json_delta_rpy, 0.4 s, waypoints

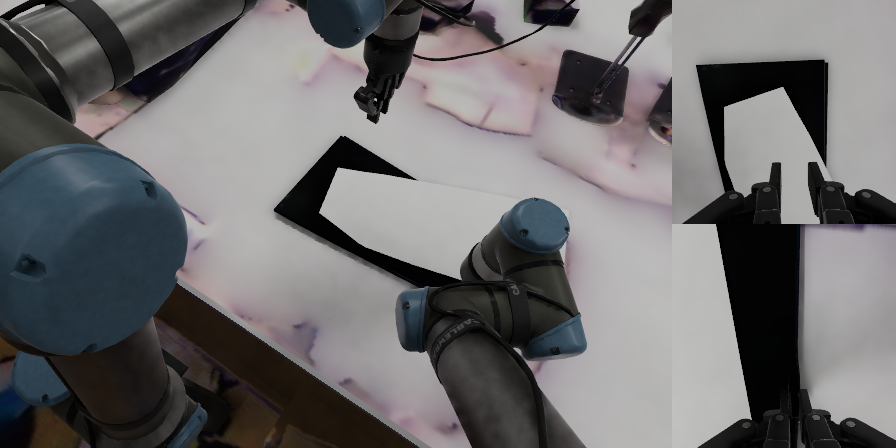R 458 -133 45, 0 0 -100, -99 -11 0, 9. L 599 159 244, -1 0 -100, 100 -8 -1, 25. Camera 102 -45 822, 41 22 -89, 53 -84 3

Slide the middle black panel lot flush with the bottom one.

{"right": {"position": {"x": -0.2, "y": -0.7, "z": -6.4}, "rotation": {"roll": 0.0, "pitch": 0.1, "yaw": 0.0}, "grip": 0.00}, "left": {"position": {"x": 0.0, "y": 1.8, "z": 2.4}, "rotation": {"roll": 0.1, "pitch": -0.1, "yaw": -0.2}}}
